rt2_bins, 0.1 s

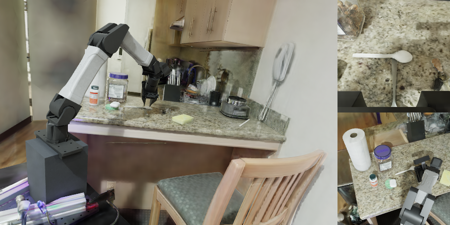R 491 51 60, 43 53 -73, 77 -64 -1, 27. Camera -302 -637 351, 79 54 -29, 60 -79 15

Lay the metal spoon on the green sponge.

0 128 129 123 128 129 128 164
